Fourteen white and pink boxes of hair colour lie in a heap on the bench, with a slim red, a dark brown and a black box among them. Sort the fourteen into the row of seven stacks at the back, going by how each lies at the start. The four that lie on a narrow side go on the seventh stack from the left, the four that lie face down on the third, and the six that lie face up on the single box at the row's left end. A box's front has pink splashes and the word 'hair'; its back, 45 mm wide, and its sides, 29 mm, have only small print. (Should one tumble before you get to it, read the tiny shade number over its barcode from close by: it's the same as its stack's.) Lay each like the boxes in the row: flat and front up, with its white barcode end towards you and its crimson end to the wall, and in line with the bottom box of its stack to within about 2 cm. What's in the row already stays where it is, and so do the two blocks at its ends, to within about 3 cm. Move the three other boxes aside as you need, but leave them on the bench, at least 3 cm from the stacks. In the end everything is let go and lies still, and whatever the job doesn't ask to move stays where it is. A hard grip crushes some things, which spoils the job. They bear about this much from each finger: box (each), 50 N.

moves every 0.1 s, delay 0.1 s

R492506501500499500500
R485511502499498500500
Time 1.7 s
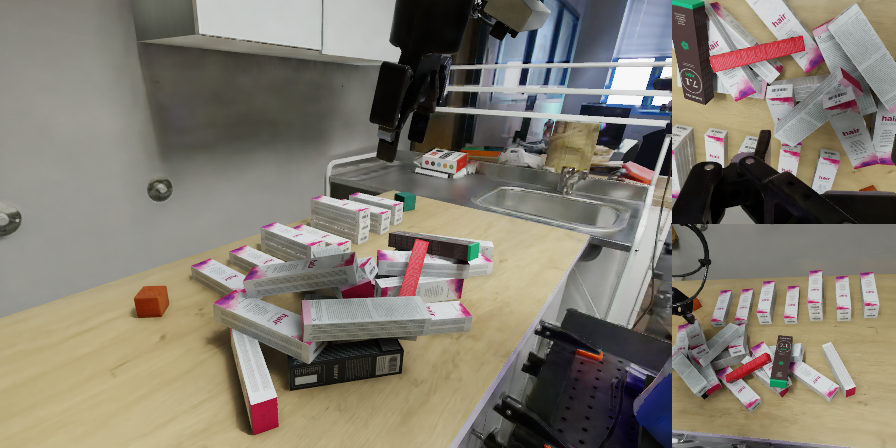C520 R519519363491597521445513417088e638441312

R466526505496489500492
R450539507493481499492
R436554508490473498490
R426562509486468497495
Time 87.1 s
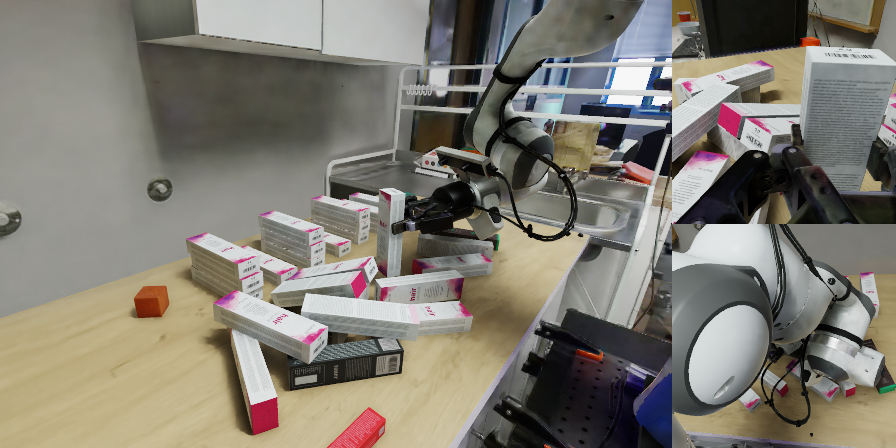C520 R523558407408520466465501594045e599445365

R497497503500504501490
R498498501
hold
R500500497
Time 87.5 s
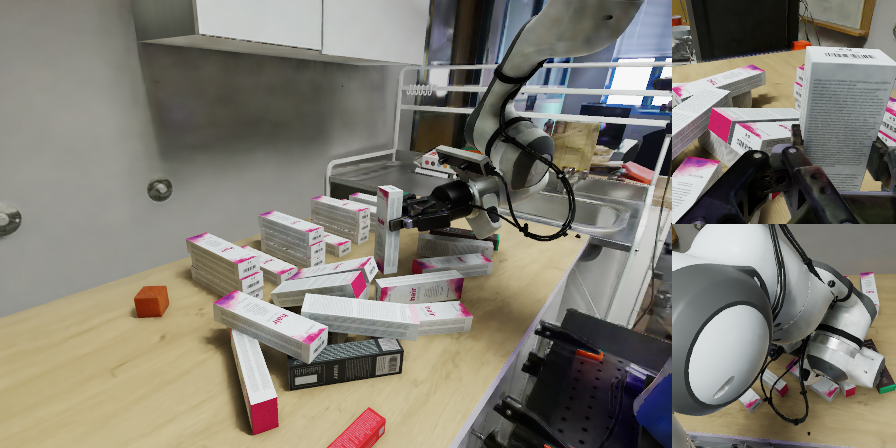C520 R522558409407519469468501595045e599445365

R500500497
R500499498
hold
hold
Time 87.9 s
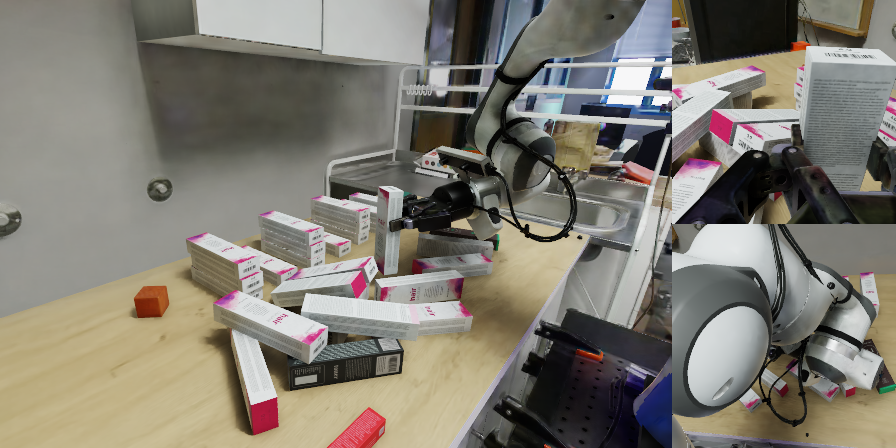C520 R523558408407519469469501595045e599445365

hold
hold
hold
hold
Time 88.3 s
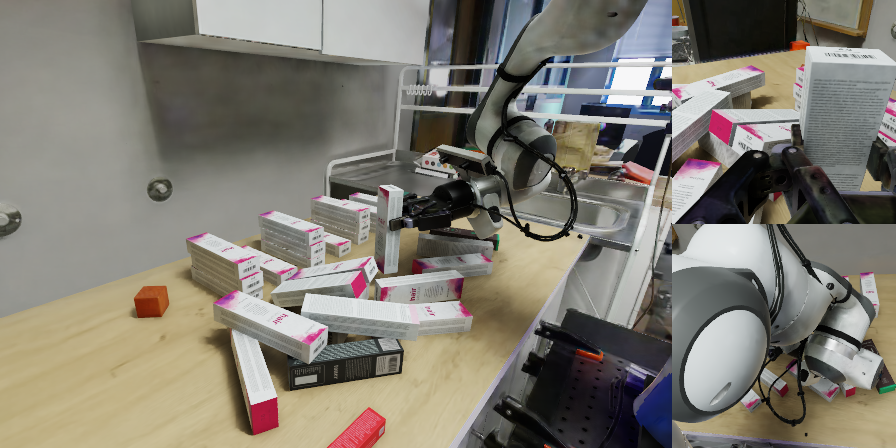C520 R523557408407519470469500595045e599444364

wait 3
R499506501
R498512502
R498518503
R498523502
R498524502
R498523503
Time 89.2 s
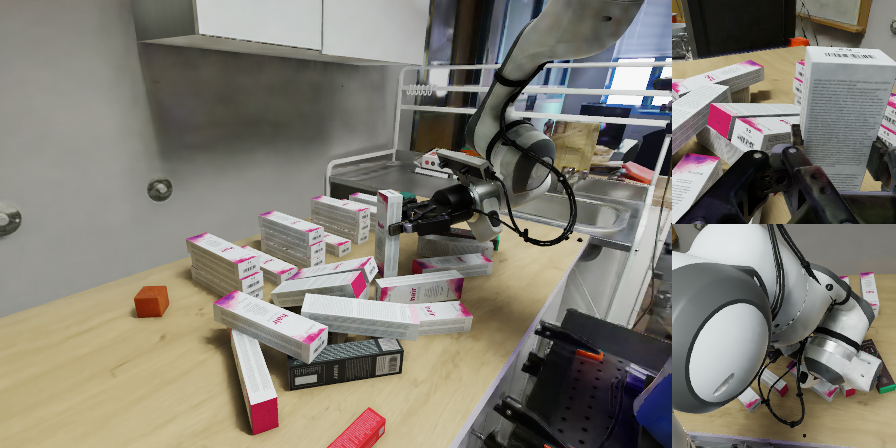C520 R523560408407520470470500595045e598445365

R497518504
R497513505
R497508505
R497504505501498502490
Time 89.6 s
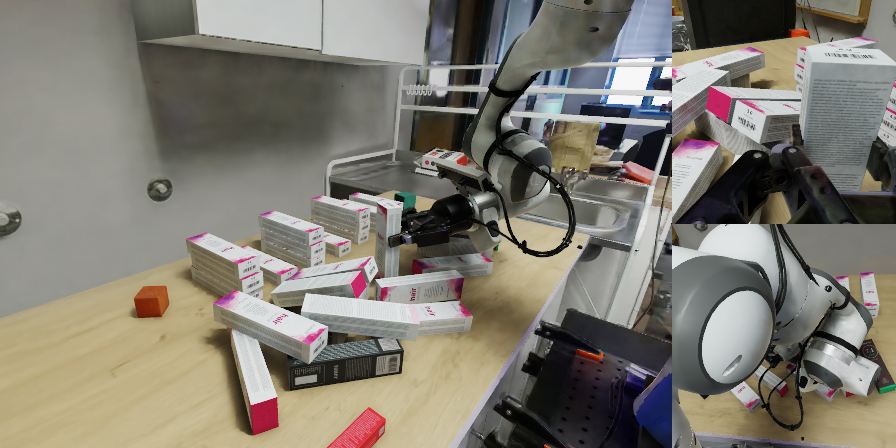C520 R523565407407521471470501595045e595447368

R498503505501498502520
R498503505500498502520
R498503505500499502520
R499504504500499502514
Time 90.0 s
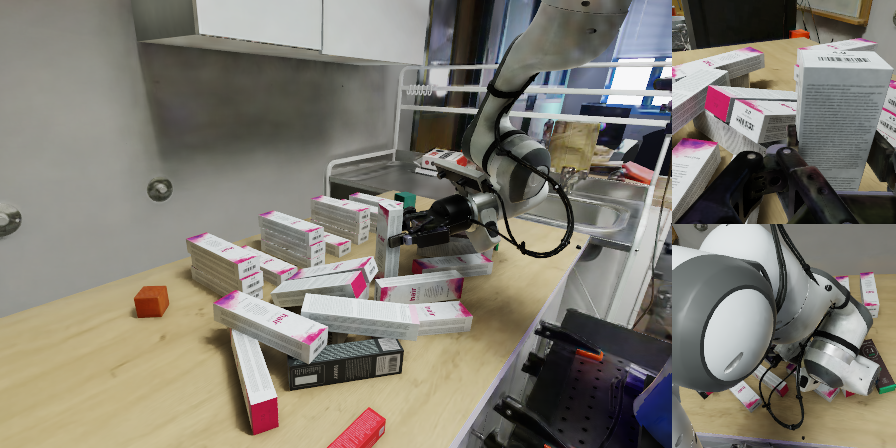C520 R522565408407521470470500595056e594448368

R500504503500499501505
R501503502
hold
hold
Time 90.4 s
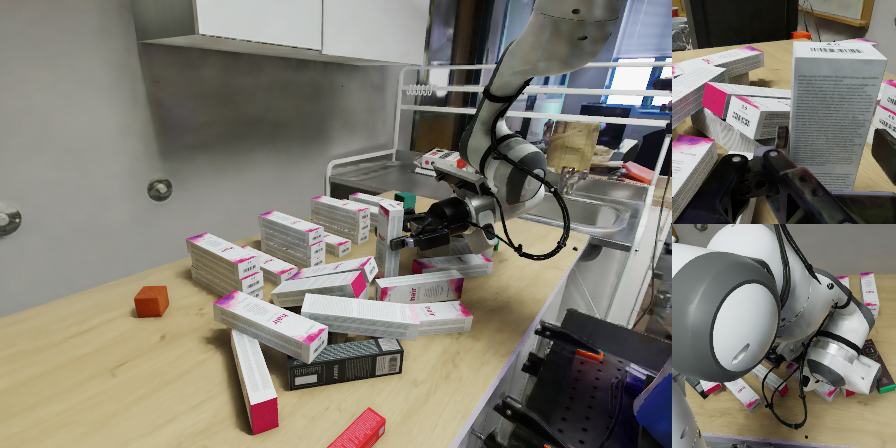C520 R522567409407520469469499595065e593449370

R500498500
R500498499
R500498499
R500498499
R503496500501496500523
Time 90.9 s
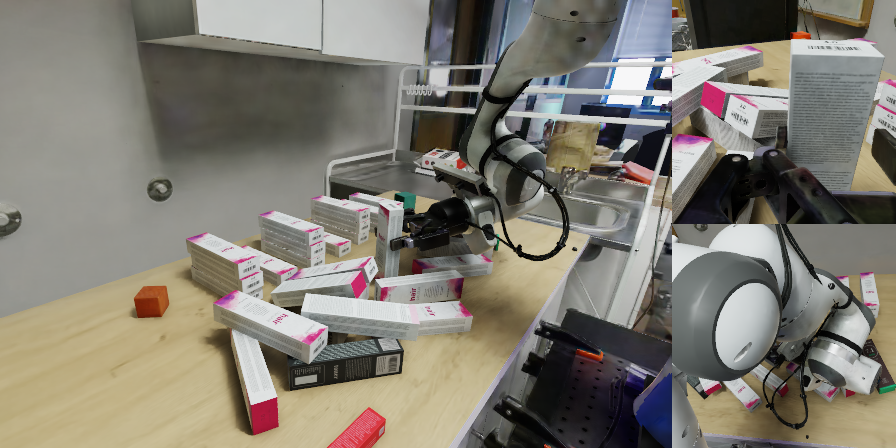C520 R522567409407520469469499595065e593449371

R505494500502492501523
R508493501506479502520
R510494502509467502511
R510497505512457502500
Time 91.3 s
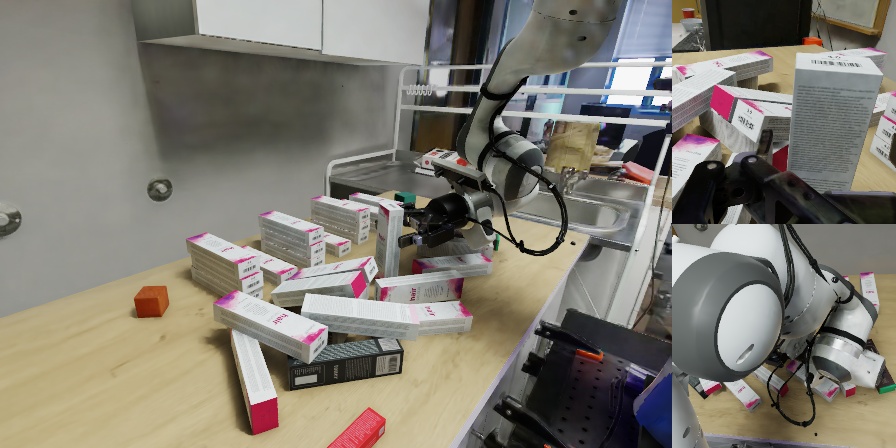C520 R523563408410518461459495591087e592450372

R507502507514450502500
R504506507515446502500
R501509507515444502500
R499510508515443502500
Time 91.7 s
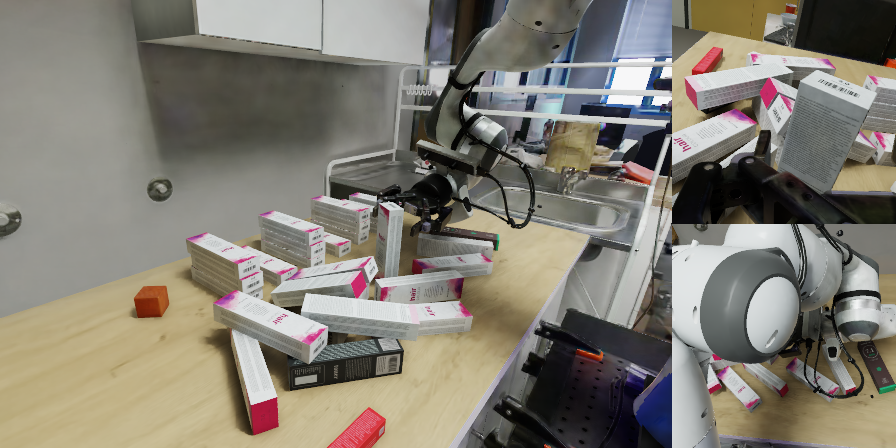C520 R525559409435523428424481562088e588457379

R499510509516443502500
R499509510516443502500
R499507511516443502500
R498506509516443502500
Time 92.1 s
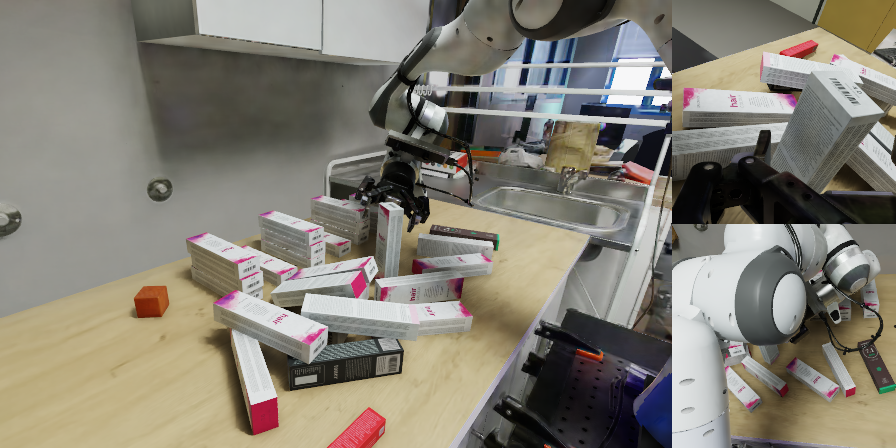C520 R524559409480535409405471510088e578468385

R496506508517443502500
R495506505517444502500
R495505504517444502500
R496504502517444503500
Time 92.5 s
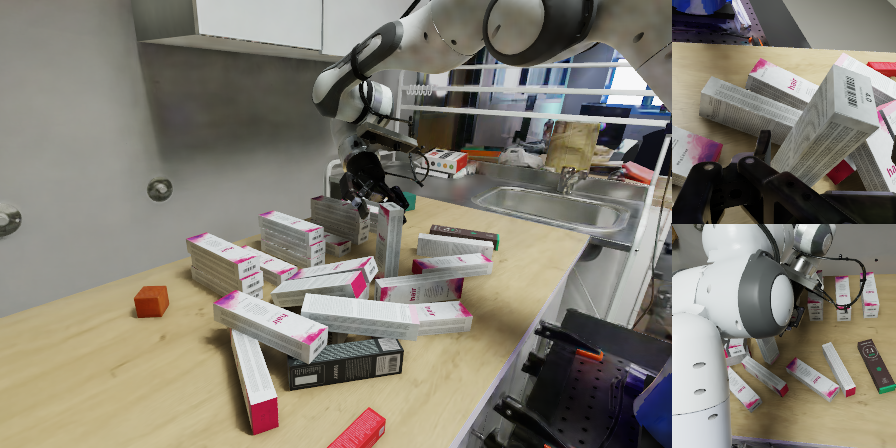C520 R524560410527550418417469454088e569475383

R497503502517444503500
R498504501517445504500
R500502500517445505500
R506501497516445505500
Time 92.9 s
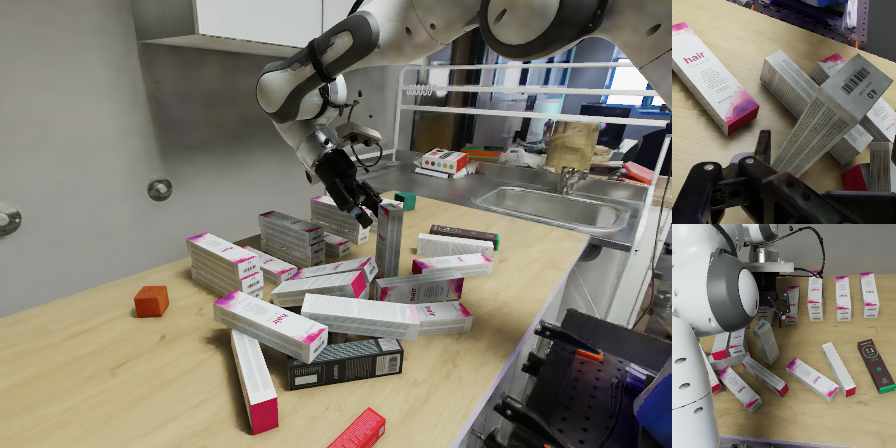C520 R522562410562563453456479413088e561474372

R511500495515445505500
R516500494513451505500
R519501494511456504500
R521503495508467503500
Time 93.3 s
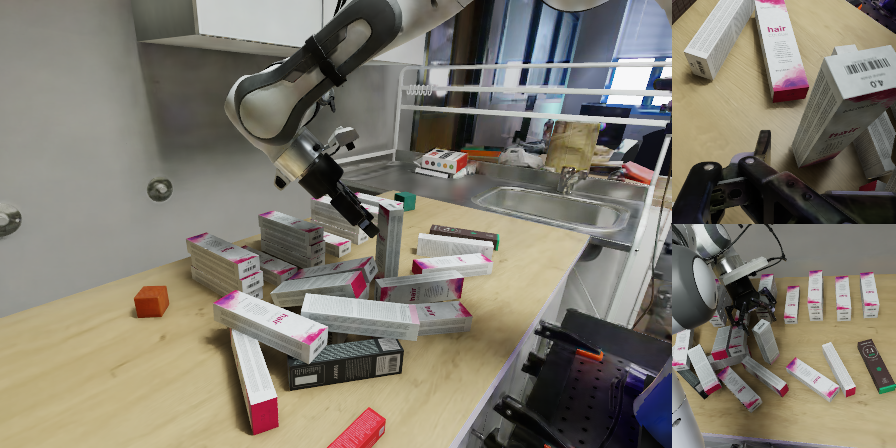C520 R520563411572569500506494400088e563463358

R521505497505476503500
R517503498502485502500
R512501499501491502500
R507499499501494501500
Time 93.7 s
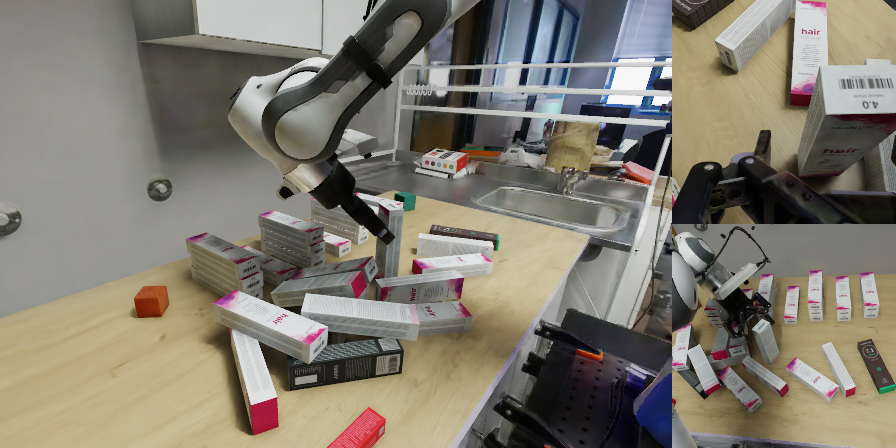C520 R524565410569570518527499404088e569455352

R504498500501495501500
R503498500501495501500
R502498500500496501500
R502497498500497501500
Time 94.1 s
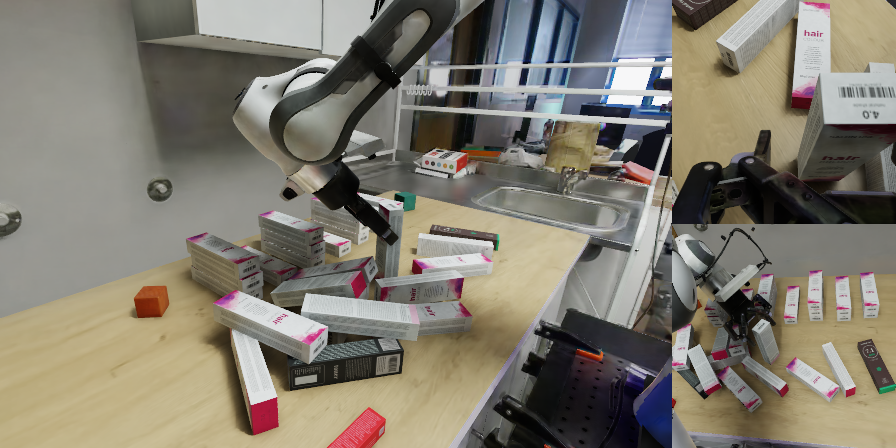C520 R525565410568570520529499404088e571454352

R501497498
R501498500
hold
hold
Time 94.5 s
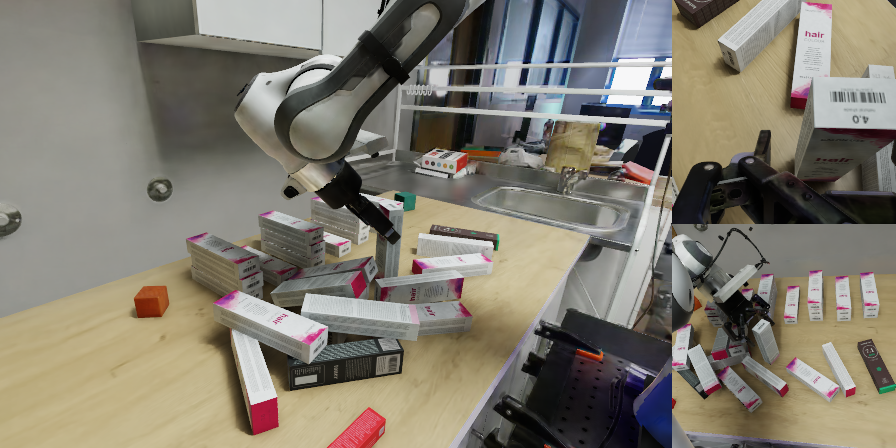C520 R525564409567571522531500405088e572452351

R500501502
hold
hold
R498501500
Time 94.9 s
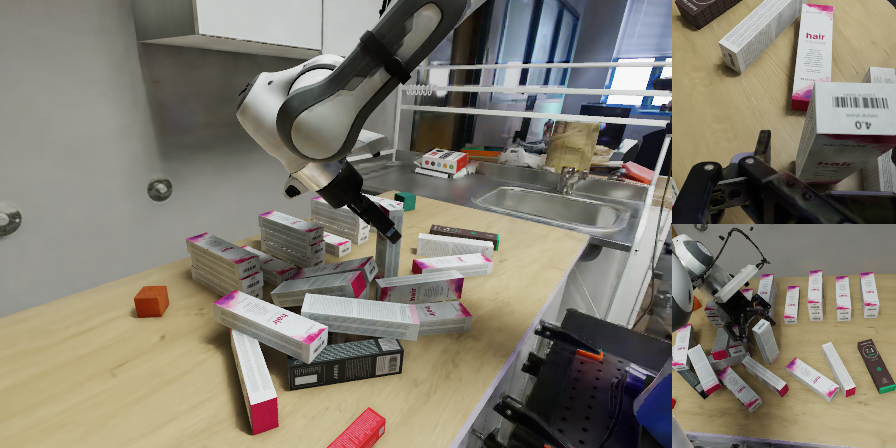C520 R526564410567571522531500405088e573452351

R498501500
R498501500
R498501500
R498501500
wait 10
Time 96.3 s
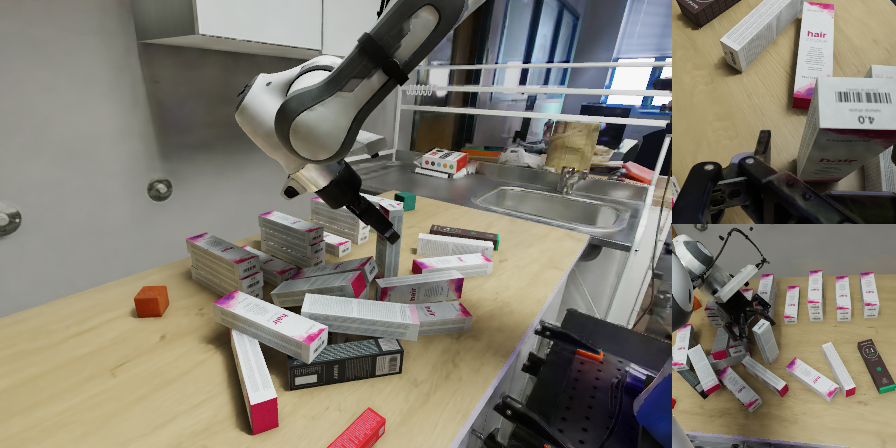C520 R525564410567571522531500405088e572453351

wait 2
R503499497
R504499495
R504499495
R504499495
R504499495500500500460
R504499495500500500460
R504499495500500500460
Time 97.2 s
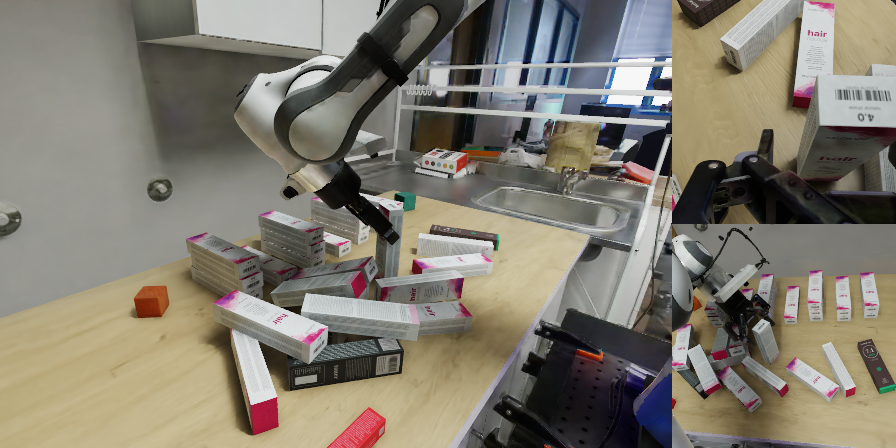C520 R525564410567571522532500405080e572453351

R505499496500501500460
R504498497500501500460
R504498498500501500460
R502498498500501501460
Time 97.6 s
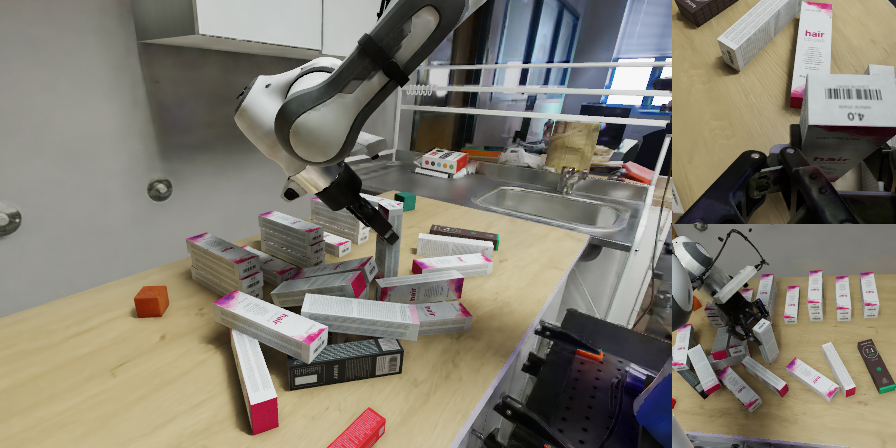C520 R525565409568570522532499405047e572453351

R502498499500500501460
R501498499500500501460
R500499499500500501460
hold
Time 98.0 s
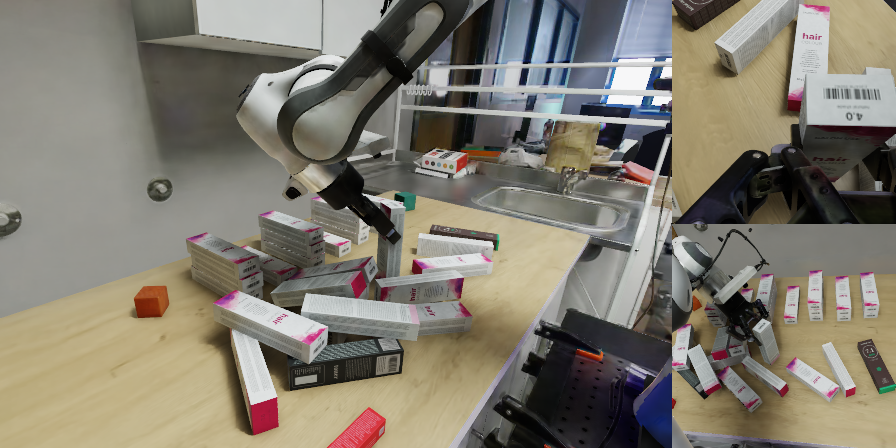C520 R526564409568570522531500405046e573452350

hold
R498502501
R498502501
R498496501
R498490501
R497475502501502503490
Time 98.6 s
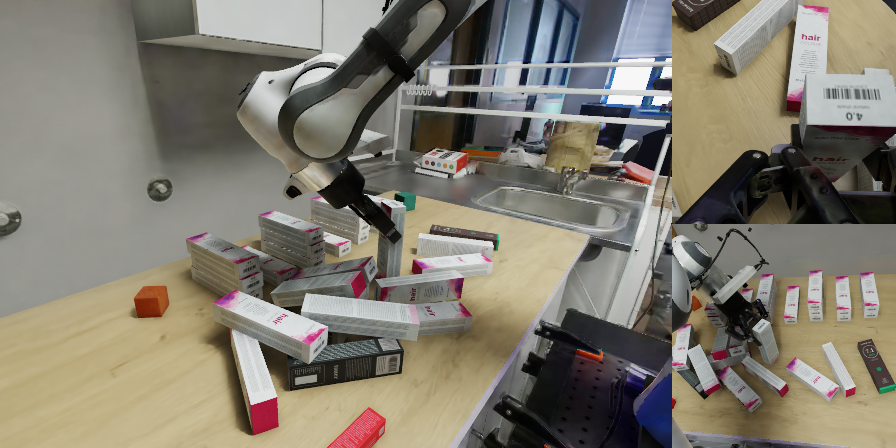C520 R526563408567571522531500405046e574451350

R496460502501503506490
R491447505503509517490
R485440508505515528490
R474445516506519538490
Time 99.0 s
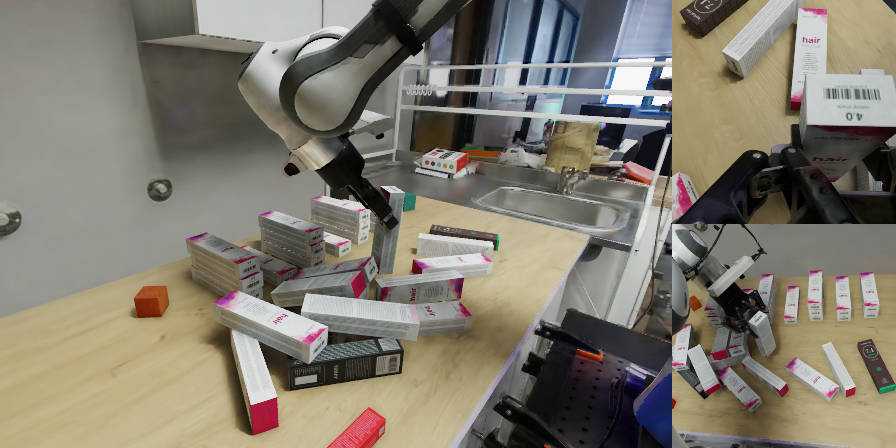C520 R524554409561576521527505404046e579448349

R466455522508522544490
R460473526508523546490
R455487527508523546490
R452500527508523546490
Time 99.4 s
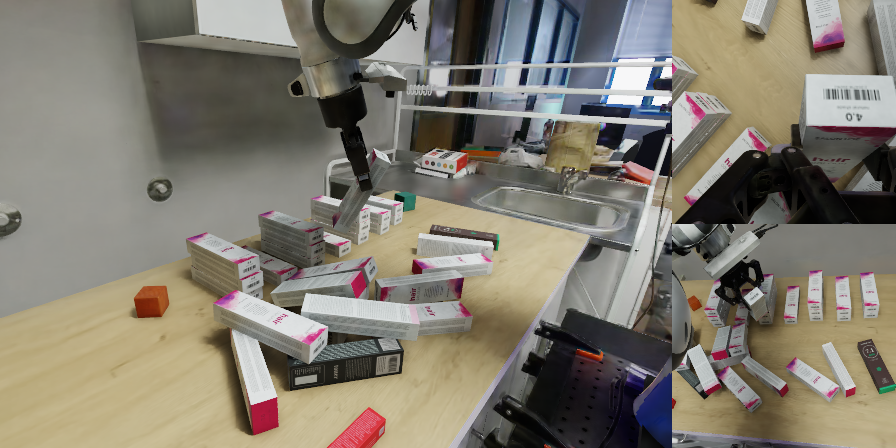C520 R511540416526595518500519402046e594441347

R450507528508523546490
R452512527508523544490
R455514526507522543490
R460517524506521540490
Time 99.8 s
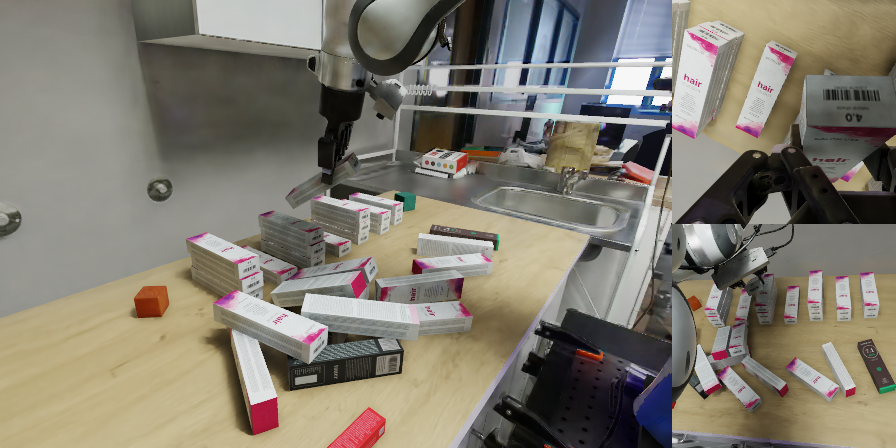C520 R495540424484595526467520408046e600439347

R463521523506519537490
R469526520505516531490
R474530518505513525490
R478535514505509519490
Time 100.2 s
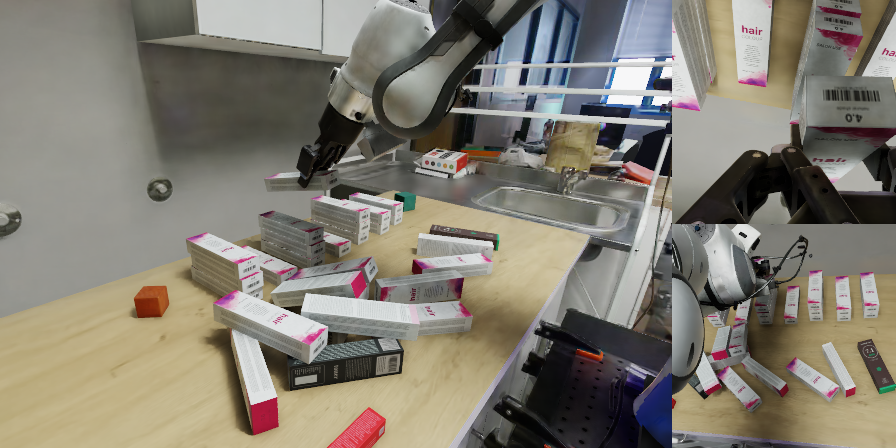C520 R485544430455581538443506418046e595441349

R478538512504507515490
R481534509504503509490
R484530507504501504490
R488519508504499501490
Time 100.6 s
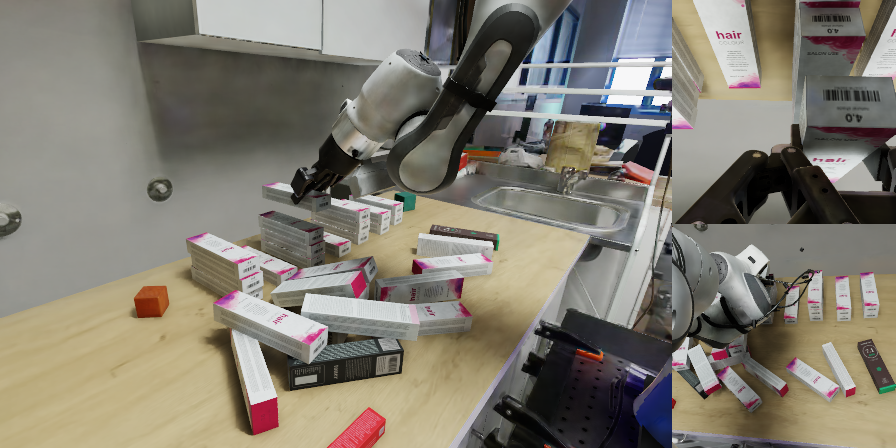C520 R482555432446572543435496424046e583446350

R490508509504499499490
R490500510504499499490
R490497510504499499490
R491498508504498499490
